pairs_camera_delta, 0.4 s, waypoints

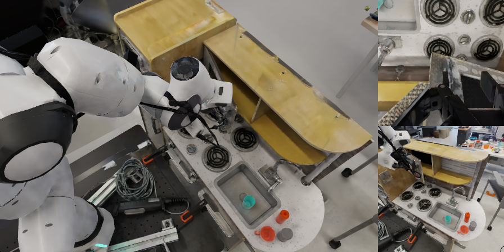R 88 -40 947, 27 28 92, -60 -69 39, 46. Camera 1152, 0 -50 -86

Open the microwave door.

position x=+0 y=-11 z=-27 rotation rx=+0.1 ry=+0.0 rz=-0.5 grip=-1
